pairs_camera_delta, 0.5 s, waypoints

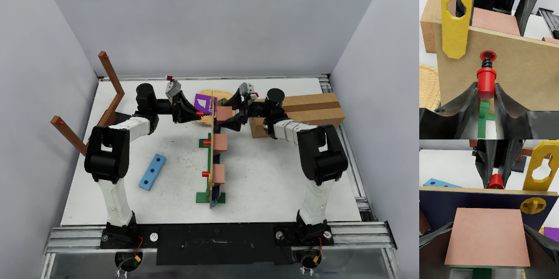R 45 -88 937, -100 0 0, 0 -86 51, 64. L -43 -93 948, 100 1 -1, -2 72 -69, 17. Camera 959, -2 -51 -86

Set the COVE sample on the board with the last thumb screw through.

R: position x=-4 y=+3 z=+12 rotation rx=-0.1 ry=+1.2 rz=+1.4 grip=-41 | L: position x=+6 y=+3 z=+4 rotation rx=+0.1 ry=+0.2 rz=+0.8 grip=-17
